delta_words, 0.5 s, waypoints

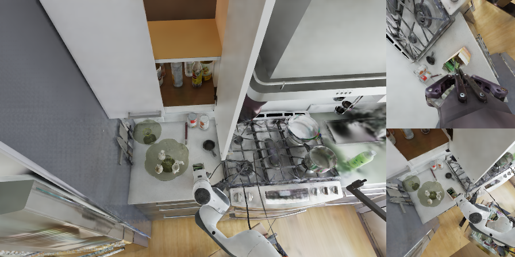R 56 1186 407, 5 86 51, -55 45 -70, 4. Camera 1407, 0 84 54, 100 0 0

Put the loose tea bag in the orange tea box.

R left 3 down 46 away 15 tipaway 0 close 4
